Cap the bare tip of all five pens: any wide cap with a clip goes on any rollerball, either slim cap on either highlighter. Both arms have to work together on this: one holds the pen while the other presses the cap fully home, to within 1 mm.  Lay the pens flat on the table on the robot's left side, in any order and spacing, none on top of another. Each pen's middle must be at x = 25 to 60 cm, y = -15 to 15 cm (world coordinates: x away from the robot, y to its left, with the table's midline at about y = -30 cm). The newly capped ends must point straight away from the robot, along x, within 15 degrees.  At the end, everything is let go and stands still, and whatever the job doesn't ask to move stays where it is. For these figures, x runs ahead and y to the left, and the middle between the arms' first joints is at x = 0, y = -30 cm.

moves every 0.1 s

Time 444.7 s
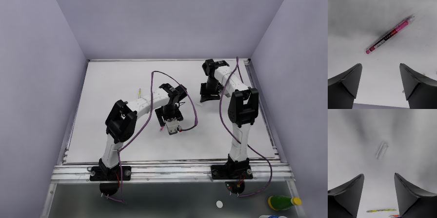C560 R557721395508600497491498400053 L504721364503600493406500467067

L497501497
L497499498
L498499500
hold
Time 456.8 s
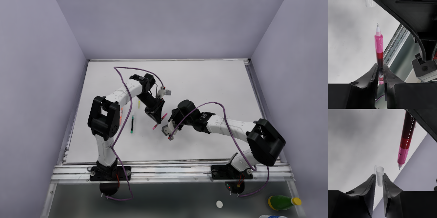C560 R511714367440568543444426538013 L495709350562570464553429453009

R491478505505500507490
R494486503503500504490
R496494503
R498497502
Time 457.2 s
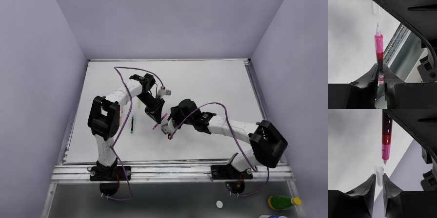C560 R510710367437563545447423535013 L495709350562570464553429453009

R498497502
R499498501
hold
R501503500
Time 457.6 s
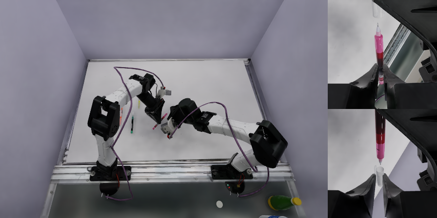C560 R509708368436563545448422534013 L495709350562570464553429453009

R501503500
R501503499
R501503500
R501503500
R501502500
R501503500
R501502500
R501503500
R501502500
R501502500
R500503499
R498503498498501500490
R497504496
R496503495
R497503495
R498503497
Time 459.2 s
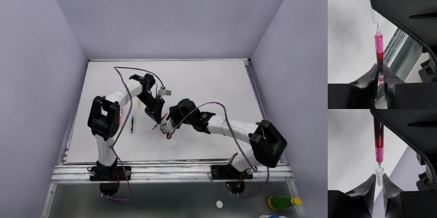C560 R508708367436563545448422535013 L495709350562570464553429453009

R500503498
R500502498
R500502498
R500502498
hold
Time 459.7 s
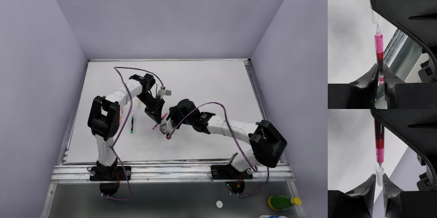C560 R508709367437563545448422536013 L495709350562570464553429453009

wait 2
R499501499
R497501498
R496501496
R496500496
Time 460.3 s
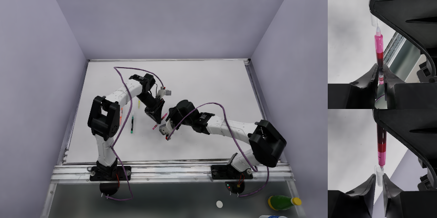C560 R507709366437564544447423536013 L495709350562570464553429453009

R495499495
R494499494
R493499493
R493500493
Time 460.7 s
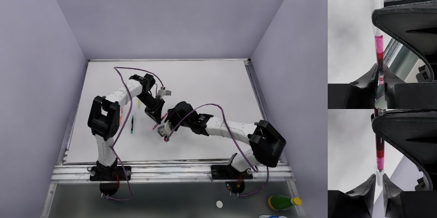C560 R506709364437563545447423535013 L495709350562570464553429453009

R490501489499498502490 L503499505503500498492
R486501484497496503490 L506499510505500496492
R481502478495492504490 L510498517509500494492
R476502473494488505490 L513497523512500492492
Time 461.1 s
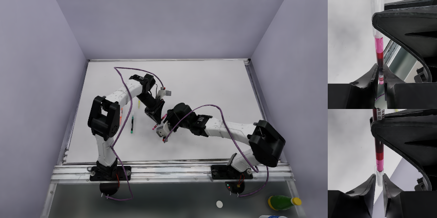C560 R505709363438564547448423537013 L495709349561570464553429453009

R473502469493485506490 L515496527514500490492
R471502466493483506490 L518495531516500489492
R471502465492482506490 L519494533517500488492
R471502465492482507490 L520493535518500487492
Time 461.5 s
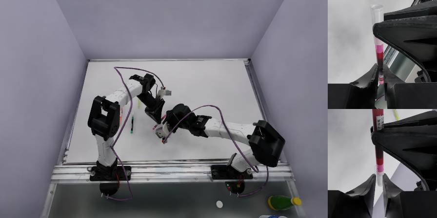C560 R504709362437563545448423537013 L495710350562570464553430453009

R470502462491480507490 L521492537519500486492
R468502460490479507490 L523492539520500485492
R466502457490478508490 L524491542521500485492
R464502455489477508490 L525490544523500484492
R464502454489476508490 L526490545523500483492
R464502454489476508490 L526490545523500483492
R464502454489476508490 L526490545523500483492
R464502454489476508490 L526490545523500483492
R464502454489476508490 L526490545523500483492
R464502454489476508490 L526490545523500483492
R464502454489476508490 L526490545523500483492
R464502454489476508490 L526490545523500483492
R464502454489476508490 L526490545523500483492
R464502454489476508490 L526490545523500483492
R464502454489476508490 L526490545523500483492
R469502461491480507490 L522491539520500486492
R475501468493483506490 L519492533517500488492
R484501480495489504490 L513495522511500492492
R494500492498495502490 L506497512506500496492
R495500493499496502490 L506497510505500496492
R497500497500498501515 L502498505502500498492
R500500500501500500515 L499499499499500500492
R501500501501499500514
R502500502
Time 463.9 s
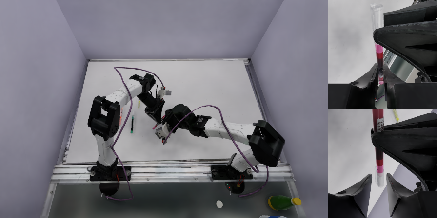C560 R504709362437563545448423536027 L495710350562570465553430452009

R509499510 L497499497
R516497518 L495499494
R528490519 L486499492500499502492
R536482517 L479498491501497503492
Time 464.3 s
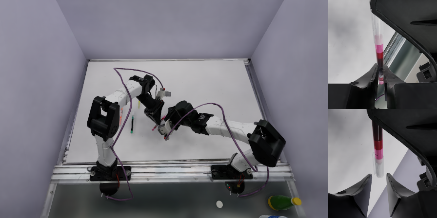C560 R507710366439564546449423538027 L495710349561570464553429453009

R533478508501497501500 L477497494502497503492
R533478501501495502500 L469496503503494507492
R535486496500494501500 L463497510504492510492
R537495494499494499500 L459498512503491512492
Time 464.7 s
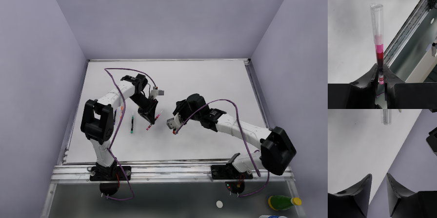C560 R517702370438561548451421537027 L487709349560574470559433455009

R530503492499495498500 L454500513503490514492
R519508489498494498500 L453500512502490515492
R511511489498494498500 L454502513502490516492
R508510491498495499500 L453503514503490516492
